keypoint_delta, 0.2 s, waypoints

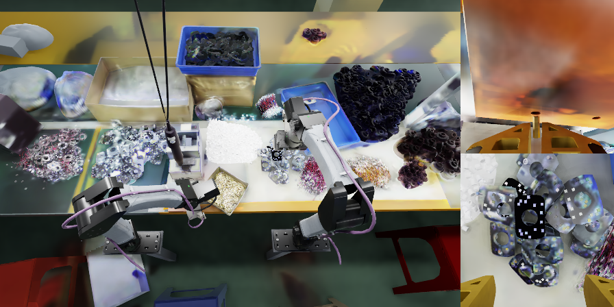R 217 786 439, 0 97 25, 100 0 2, 53. L -156 923 310, -18 86 48, -93 0 -36, 3. Camera 952, 1 89 46, 100 -1 0

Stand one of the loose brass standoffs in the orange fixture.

R500500500496500500505500500 L501505499502500502494500498
